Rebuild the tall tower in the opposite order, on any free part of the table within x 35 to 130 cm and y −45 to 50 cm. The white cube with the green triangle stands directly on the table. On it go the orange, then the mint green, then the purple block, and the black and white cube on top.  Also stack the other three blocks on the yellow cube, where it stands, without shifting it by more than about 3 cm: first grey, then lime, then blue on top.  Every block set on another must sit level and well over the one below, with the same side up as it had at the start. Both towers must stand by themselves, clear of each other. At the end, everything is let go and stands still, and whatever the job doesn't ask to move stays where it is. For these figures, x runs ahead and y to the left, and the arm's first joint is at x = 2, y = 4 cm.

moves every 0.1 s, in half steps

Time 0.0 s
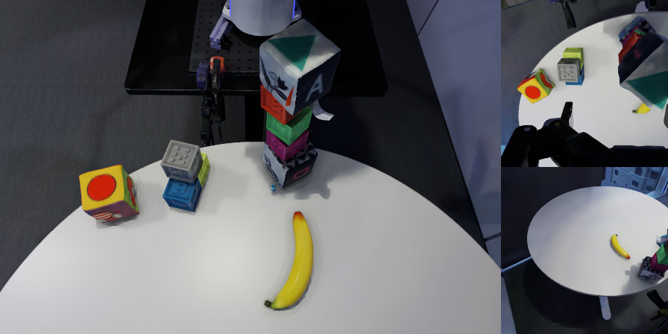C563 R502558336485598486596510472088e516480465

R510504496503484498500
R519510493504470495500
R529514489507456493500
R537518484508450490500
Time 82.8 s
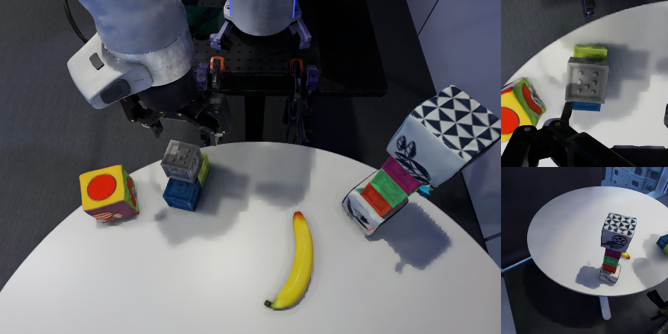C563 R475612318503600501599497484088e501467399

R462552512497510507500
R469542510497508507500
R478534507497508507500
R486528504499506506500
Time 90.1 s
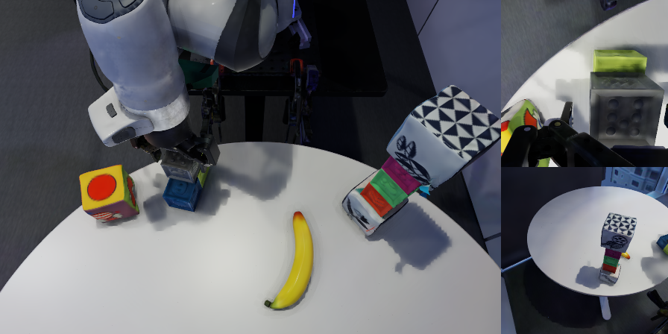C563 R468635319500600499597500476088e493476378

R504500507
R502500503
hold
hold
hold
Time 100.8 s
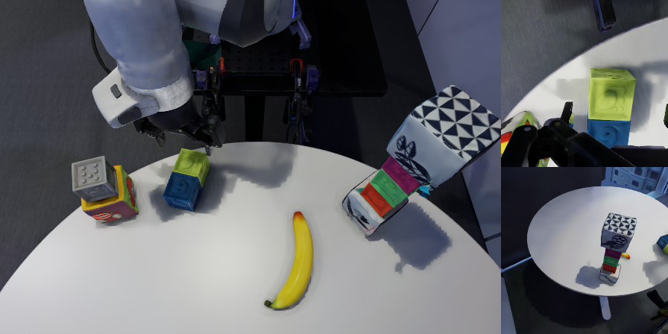C563 R471632325501600502598499479088e494473385

R500536481495504503500
R500536481495504503500
R500536481497504502500
R500530481
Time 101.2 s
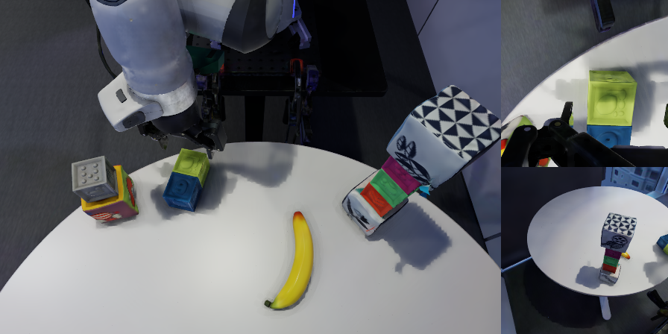C563 R471635326501600502598499478088e493474382

R497524480
R496518479
R495516477
R495514477
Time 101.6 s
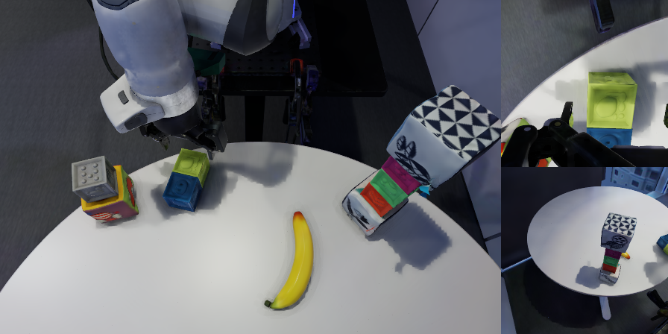C563 R471635325501600501597499477088e493475381

R496514479
R495512484
R495510492
R495504496
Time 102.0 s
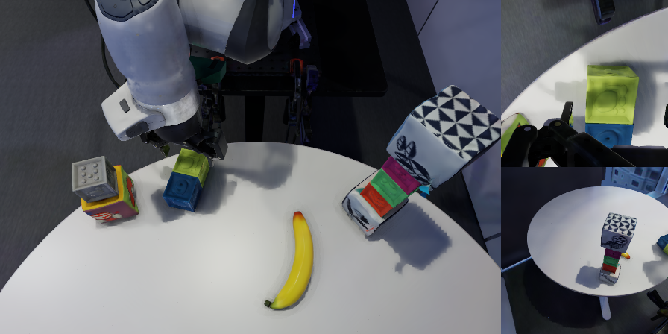C563 R471637323500600500597500477088e493476379

hold
R499496503
R501494502
R502494503
R502494503
R502494503
R502494503
R502494503
R502494503
R502494503
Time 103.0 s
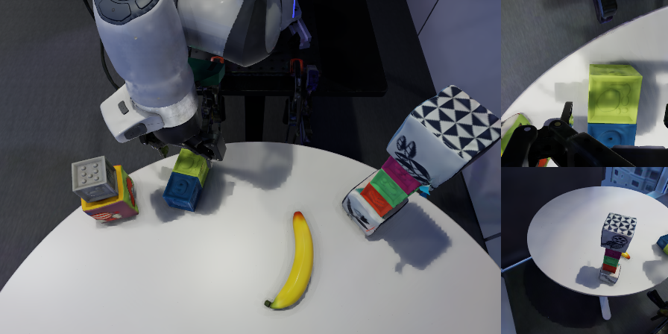C563 R470638323500600500597500477088e492477378

R502494503
R502494503
R502494503
R503496505
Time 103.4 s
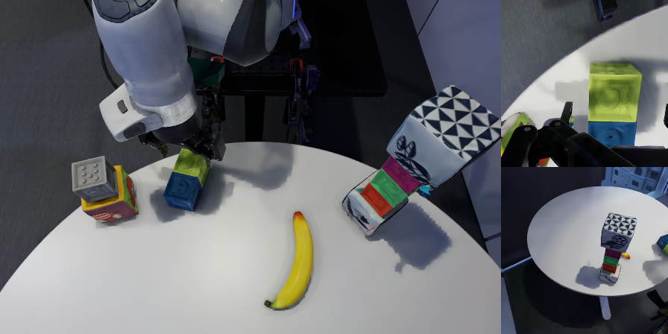C563 R470637323500600500597500476088e493476378

R503498505
R502500503
hold
hold
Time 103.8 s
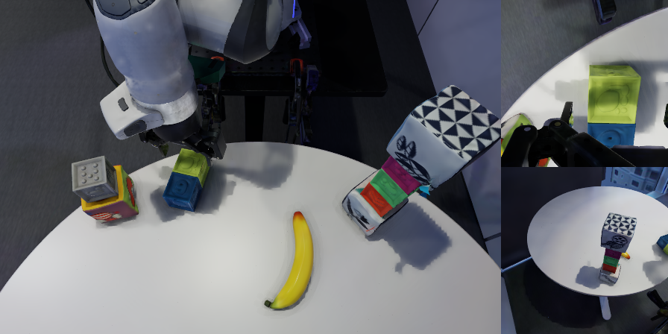C563 R471637323500600500597500476088e493476379

hold
hold
R500518500
R500534500500502500500
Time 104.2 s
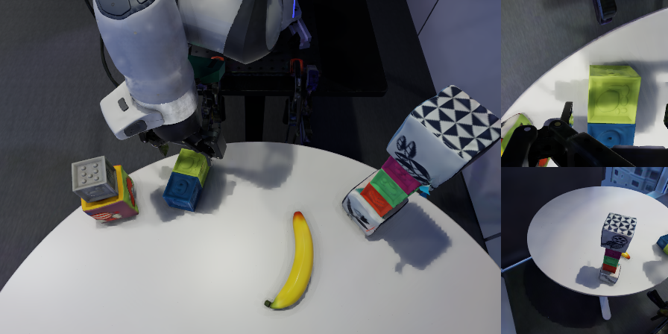C563 R471637323500600500597500477088e493476378

R497546499
R496554498
R495556496
R496554493
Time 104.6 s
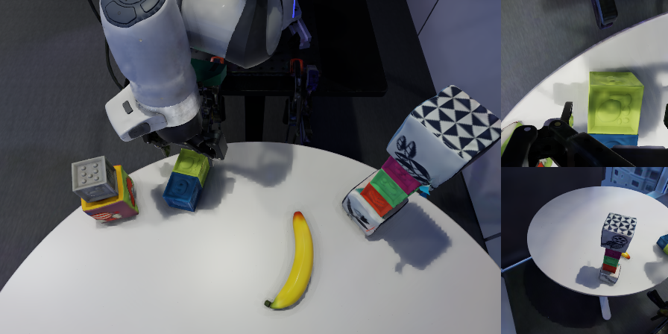C563 R471641325500600501597500476088e492478376

R494550490
R492546486
R490544485
R489544483498504501500
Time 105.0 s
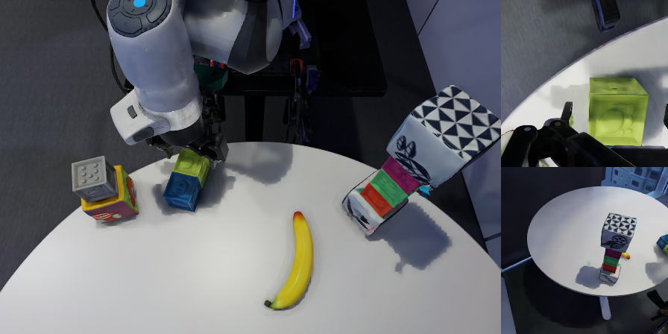C563 R471644325500600501597500476088e491480373

R492540484
R492536484
R492530484
R492526484
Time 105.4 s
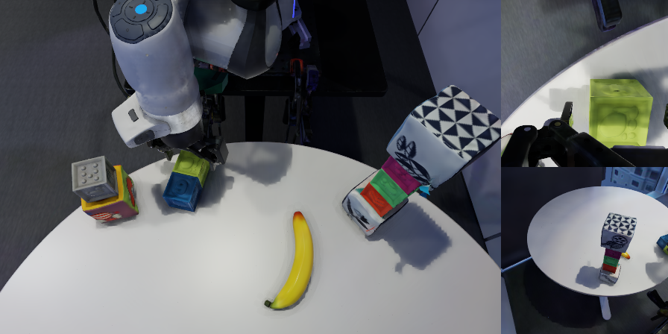C563 R471646325500600501597500476088e490481371

R492524484
R493524485
R495524489
R496520493
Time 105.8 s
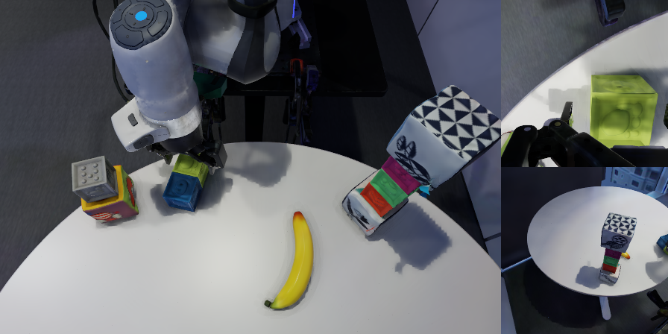C563 R470648324500600500597500476088e489483370

R498512497
R499504498
hold
R500492500
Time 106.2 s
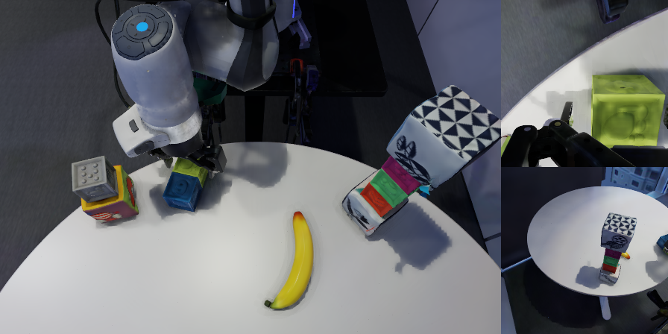C563 R470650323500600500597500475088e489485368

R501492502
R501492502
R501492502
R501492502
R501492502
R501492502
R502492503
R502494503
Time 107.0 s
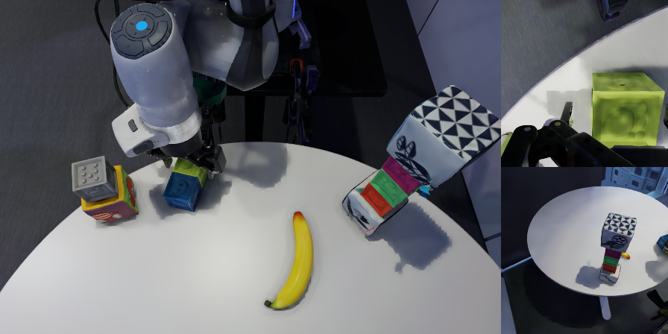C563 R470649322500600500597500475088e489485368

R501494506
R503496508
R503498508
R503500508
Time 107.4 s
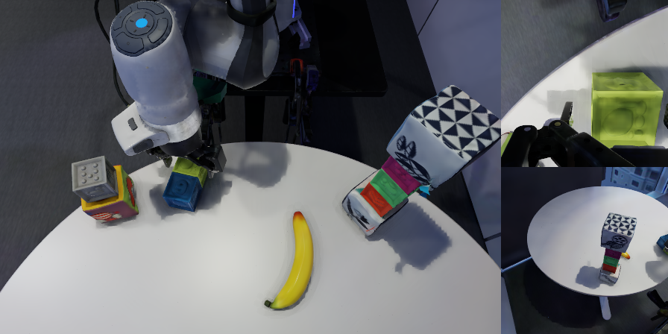C563 R470649323500600500597500475088e489484368

R500500504
hold
hold
hold
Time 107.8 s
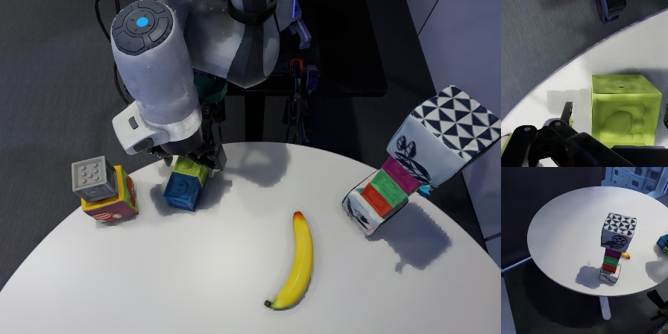C563 R470649323500600500597500475088e489484369

R500500500502498499460
R500500500502498499460
R500500500500498500460
R499500498500498500460
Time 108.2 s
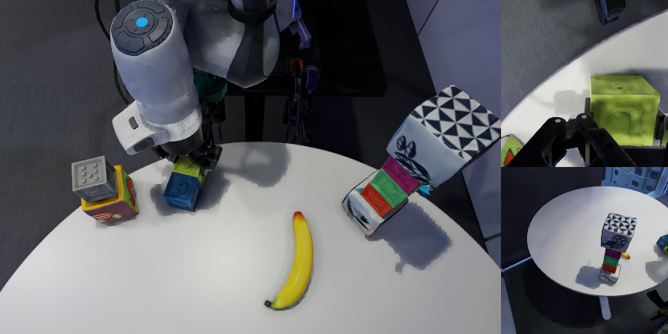C563 R470648324500600500597500475050e489484369

R499500498500498500460
R499504498500498500460
R499504498500498500460
R499504498500498500460
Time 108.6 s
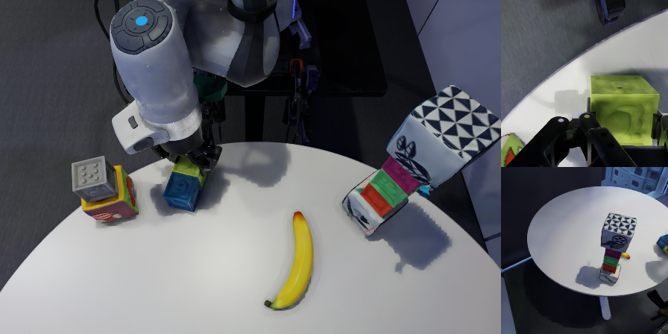C563 R470648323500600500597500475048e489484369

R499504498
R499504498
R499504498
R499504498
R499470498
R499438498
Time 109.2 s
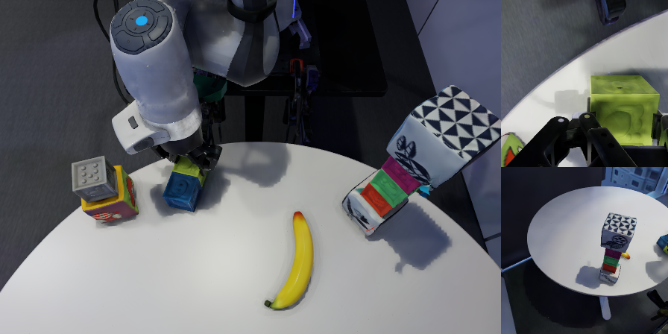C563 R470648323500600500597500475048e489483370

R495394496500494500490
R490354495499486498490
R471334492497476499490
R457330492496466500490
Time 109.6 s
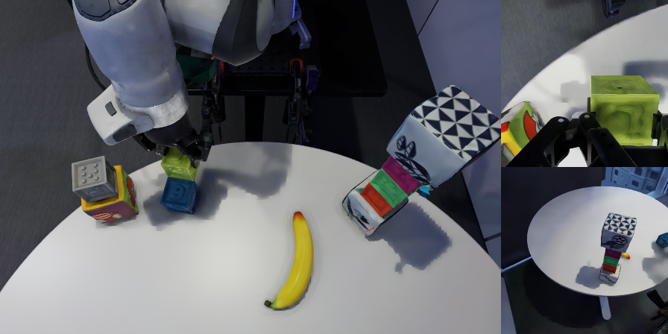C563 R467631321501600501598499483048e493475382

R435348487497462502490
R422368478498458501490
R419402468498462501490
R416428460500466500490
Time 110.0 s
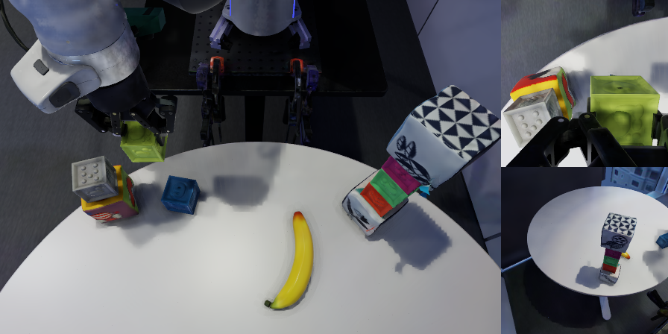C563 R456612318500600500600500502048e496468396

R417450458500470500490
R443472465500478500490
R439484463500478500490
R433496457502476499490
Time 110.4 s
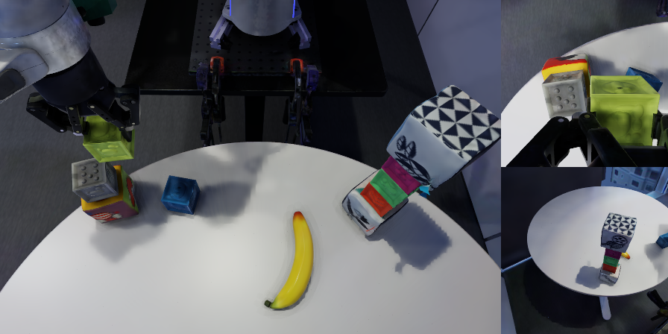C563 R446605315499600499599501515048e495468396

R424500453502474499490
R436506458502482499490
R442522461502484499490
R456534464501486497490
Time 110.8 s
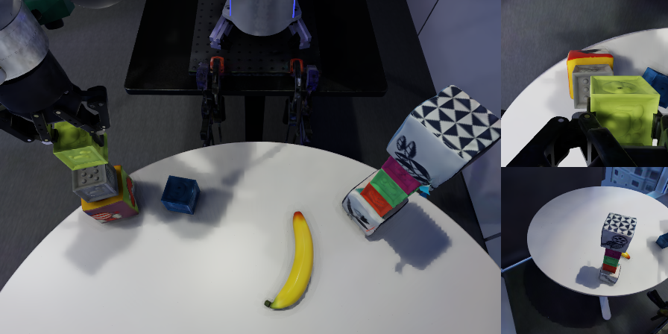C563 R437604311499600499597501524048e491470393

R462538465501488497490
R472532470501492497490
R480534472
R490534476
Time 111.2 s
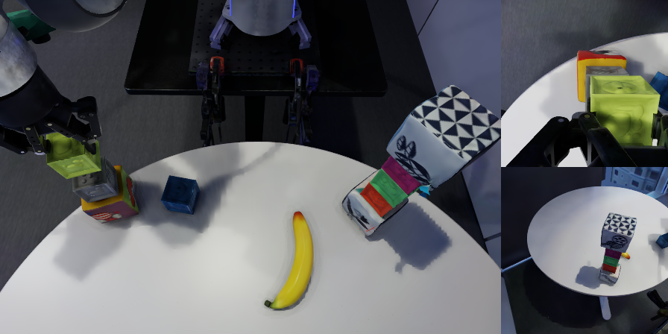C563 R433608310500600501596500528048e488473388

R495532477
R496530479
R495528477
R495528477
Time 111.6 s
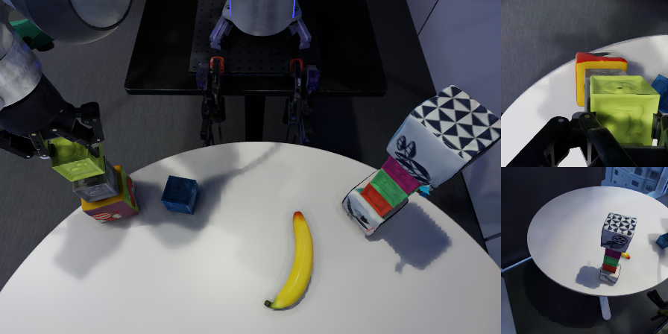C563 R433611310500600502596499528048e486474387

R495526477
R495526477
R495524477
R495520477
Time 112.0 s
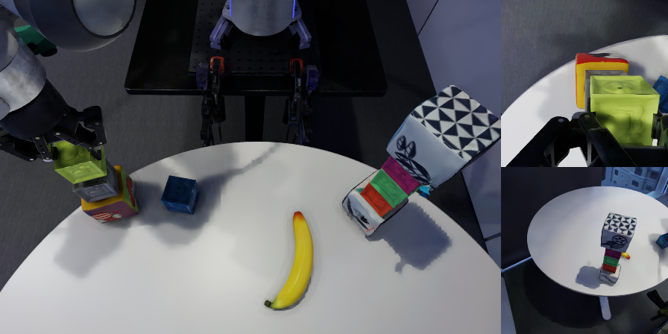C563 R433613310500600502596499528048e486474386

R495516477
R495514477
R495512477
R496512479
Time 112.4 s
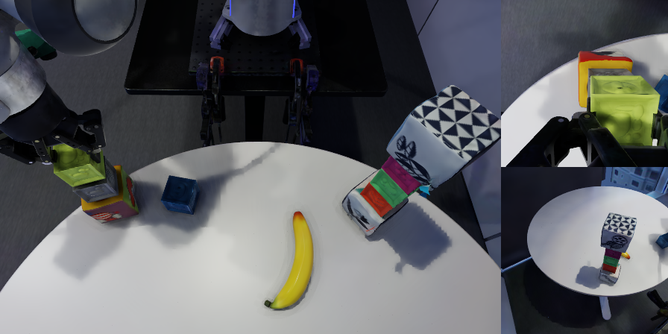C563 R432614309500600501596500529048e485475385

R499510484
R503506489
R506502494
R505498497
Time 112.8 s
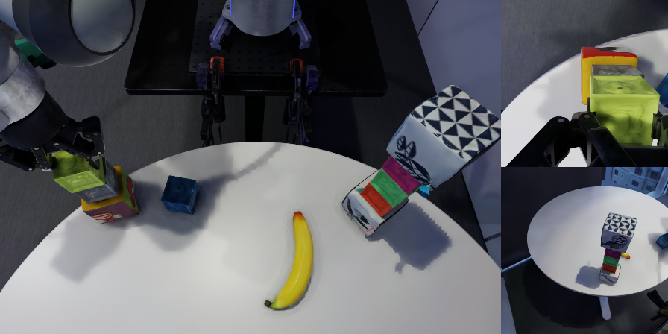C563 R432616307500600500596500529048e484476383

R504496500
R504496502
R502496503
R502496503
